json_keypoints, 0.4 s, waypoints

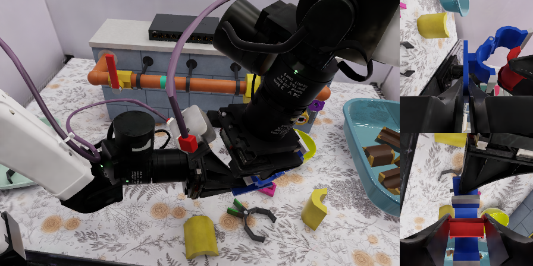R 163 -62 205, 4 27 -96, 88 44 16, 49. L 170 -46 146, 30 -95 -13, -9 -16 98, 6. Camera -113 2 519, 72 5 -69, 11 -99 4
{"right": {"points": [158.3, -94.4, 320.9, 132.9, -77.5, 199.9, 193.2, -47.0, 210.9]}, "left": {"points": [134.1, 67.7, 161.0, 168.8, -47.8, 158.3, 171.1, -43.6, 132.8]}}

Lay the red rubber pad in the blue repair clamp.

{"right": {"points": [164.3, -101.7, 309.8, 153.9, -71.5, 193.5, 176.9, -60.0, 197.3]}, "left": {"points": [134.0, 67.8, 160.8, 169.0, -47.3, 155.0, 170.8, -44.1, 135.4]}}
